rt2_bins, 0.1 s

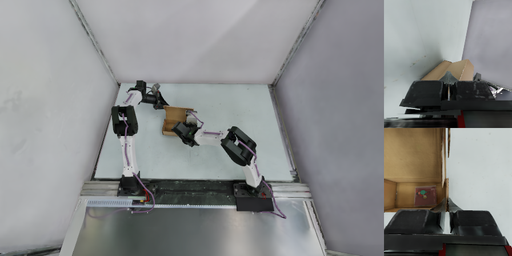R 344 20 58, 82 -10 -57, -10 -99 2, 8. L 485 166 105, 18 -87 -46, 2 -46 89, 0. Camera -179 2 985, 50 2 -87, 1 -100 -1

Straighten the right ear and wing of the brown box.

0 128 128 128 128 128 128 252 122 125 133 132 132 118 255
